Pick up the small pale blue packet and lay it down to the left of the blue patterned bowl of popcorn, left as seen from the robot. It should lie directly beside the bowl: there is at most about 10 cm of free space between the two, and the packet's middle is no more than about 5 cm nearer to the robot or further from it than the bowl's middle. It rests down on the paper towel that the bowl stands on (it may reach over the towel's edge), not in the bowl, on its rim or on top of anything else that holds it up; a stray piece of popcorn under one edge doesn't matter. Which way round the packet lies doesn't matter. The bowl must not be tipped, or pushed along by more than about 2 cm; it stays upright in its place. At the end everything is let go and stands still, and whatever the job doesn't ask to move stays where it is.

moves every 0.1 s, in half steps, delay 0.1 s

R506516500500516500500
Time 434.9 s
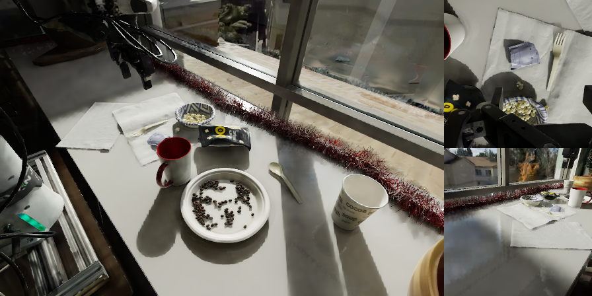C542 R446570390503600505422499563088e367463305

R512532500500532502500
R516546500500548502500
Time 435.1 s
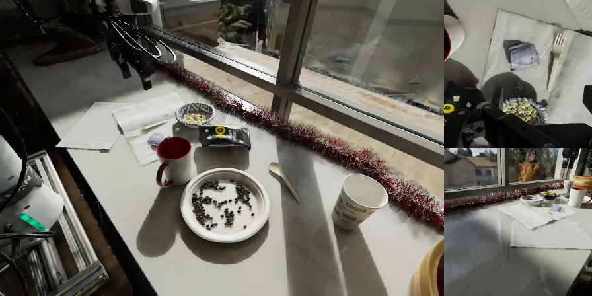C542 R446570389502600504424499566088e367463305

R520554502500554502500
R518558504500556502500
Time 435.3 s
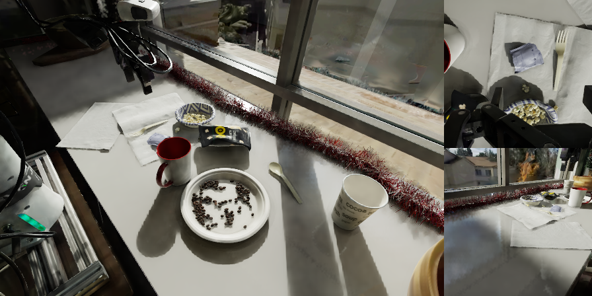C542 R447573389502600504432499574088e368462307

R518558506500558502500
R516558506500558502500
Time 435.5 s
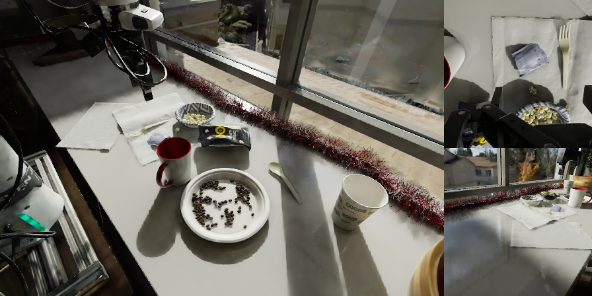C542 R449579389502600503446499584088e370461311

R516558508500560502500
R514558508500560502500
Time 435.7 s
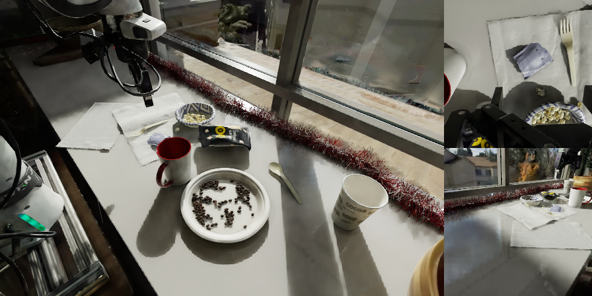C542 R450583389502600502459499591088e373460315

R512558506500560502500
R510558506500558502500
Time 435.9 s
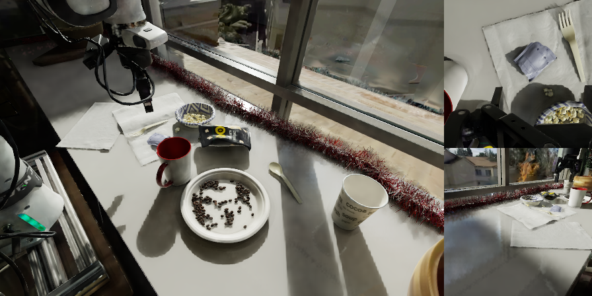C542 R450586389502600501469500595088e374460318

R510558506500558502500
R508558506502558502500
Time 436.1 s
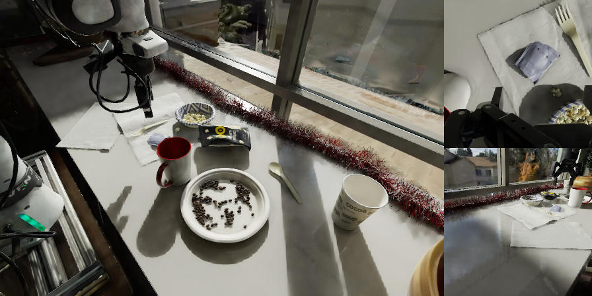C542 R451590389502600500483500599088e377459321

R508558506502560502500
R504542506502544500500
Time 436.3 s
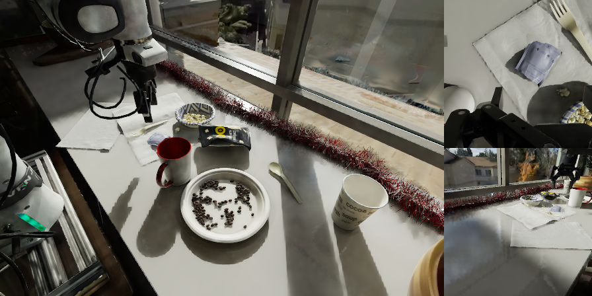C542 R451595389501600500500500600088e381459325

R504538506502540500500
R504534506502538500500
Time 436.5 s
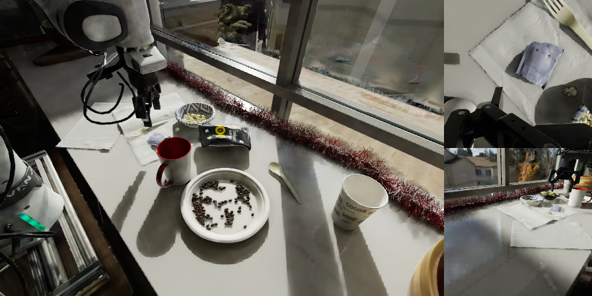C542 R452598389501600500508500600088e383459327

R504532504502538500500
R502526504500528500500
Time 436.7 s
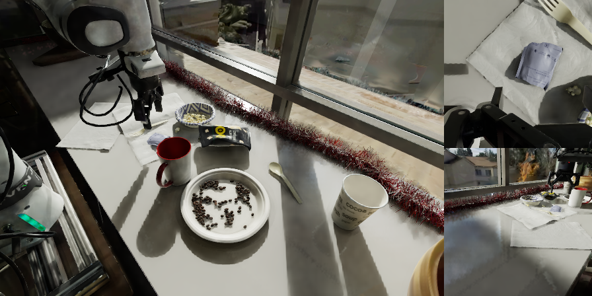C542 R452600389501600500517500599088e385459329

R502522504500524500500
R504520504502522500500
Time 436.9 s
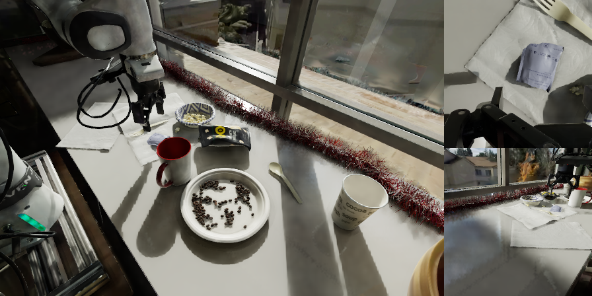C542 R451602389500600499525501597088e387459330

R506520504502522500500
R506520502502522500500
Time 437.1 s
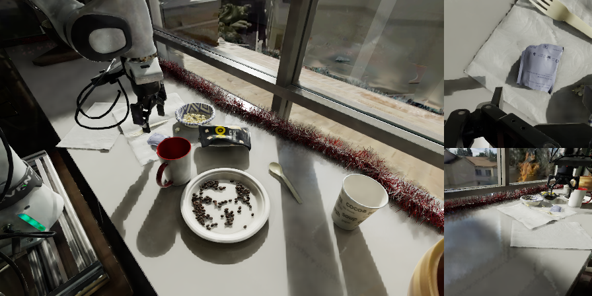C542 R452604389500600499529500596088e388459331

R504522502500524500500
R502520504500520500500
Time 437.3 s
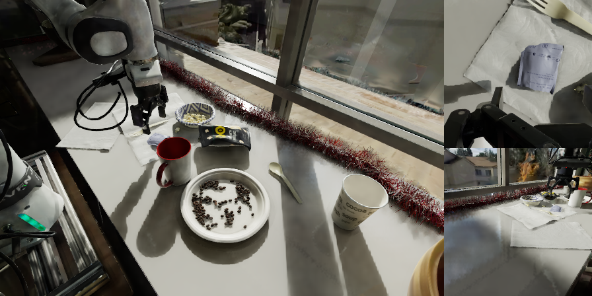C542 R452605389500600499534501594088e389459332

R502514504500514500500
R504506504500508498500
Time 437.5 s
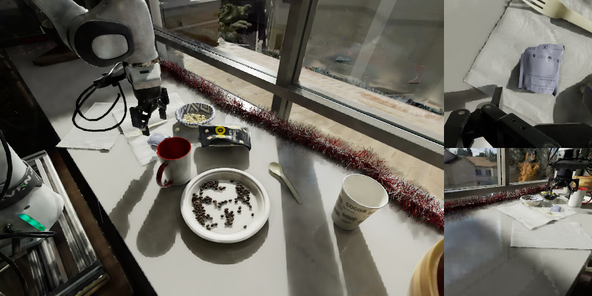C542 R451607389499600499537501593088e390459333

R506502504502506498500
R508500504
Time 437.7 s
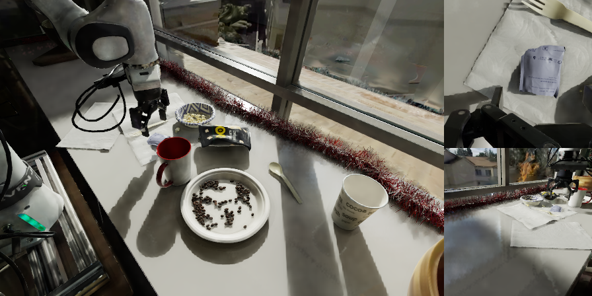C542 R451607389499600499538501592088e391460333

R508500504
R504500502
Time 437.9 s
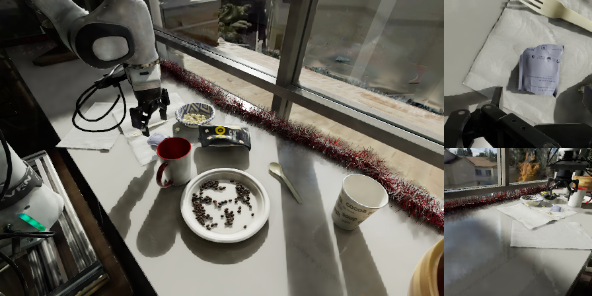C542 R452607389500600500539500592088e391460333

hold
hold
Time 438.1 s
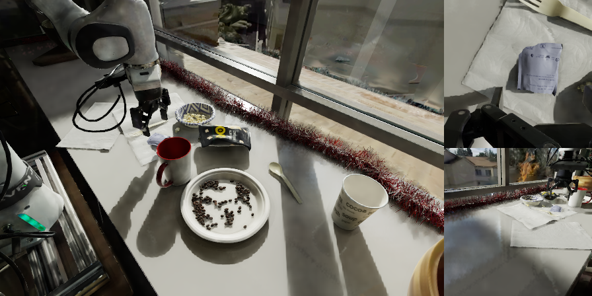C542 R452607389500600500540500592088e391460333

hold
hold
